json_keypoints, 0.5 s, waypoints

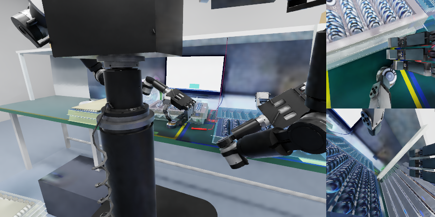R 344 -467 205, 94 -1 -35, 1 100 0, 114, tips -112 -40 144, -162 -174 131, -137 -196 130, -109 -214 123. L 391 0 36, 23 37 -90, 43 -87 -24, 21, tips -112 67 129, -106 109 124, -69 110 122, -48 131 116. Camera -409 -269 353, 88 38 -28, 39 -92 -1
{"right": {"points": [231.8, -465.7, 246.4, 343.7, -533.8, 205.0, 344.9, -399.8, 204.7], "thumb": [-111.9, -40.4, 144.1], "index": [-161.6, -173.8, 130.5], "middle": [-136.8, -196.3, 130.2], "ring": [-109.4, -214.4, 123.0]}, "left": {"points": [363.1, -44.8, 143.8, 400.1, -18.2, 30.9, 382.3, 17.4, 41.0], "thumb": [-111.8, 67.5, 129.4], "index": [-106.2, 108.6, 123.5], "middle": [-68.8, 110.0, 122.0], "ring": [-48.2, 131.1, 116.4]}}

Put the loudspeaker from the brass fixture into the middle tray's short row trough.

{"right": {"points": [231.0, -463.7, 246.9, 343.0, -531.8, 205.5, 344.1, -397.8, 205.3], "thumb": [-111.8, -40.4, 144.1], "index": [-160.8, -172.9, 130.9], "middle": [-135.8, -195.2, 130.8], "ring": [-109.0, -214.0, 123.2]}, "left": {"points": [362.0, -46.3, 177.7, 397.9, -18.4, 64.9, 380.7, 16.0, 75.0], "thumb": [-112.3, 67.4, 129.4]}}
